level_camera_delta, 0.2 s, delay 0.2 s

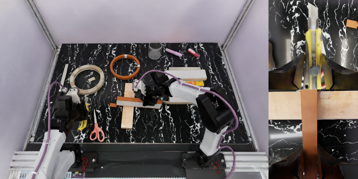R 37 894 465, -68 73 3, 6 1 100, 22. L -273 862 395, 10 71 70, 99 -16 3, 36. Camera 949, -1 85 52, 100 2 0

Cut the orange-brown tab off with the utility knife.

R500500500500500500478 L482543493497506519464
